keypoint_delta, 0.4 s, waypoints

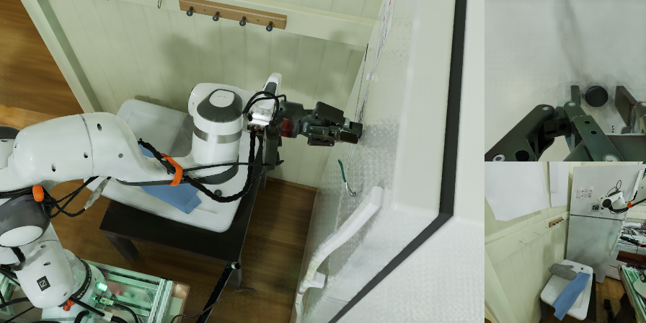R 226 864 494, 97 0 -24, 0 100 0, 39. Camera 1757, -1 90 44, 100 1 0

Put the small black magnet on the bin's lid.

R500501501499540498499461498
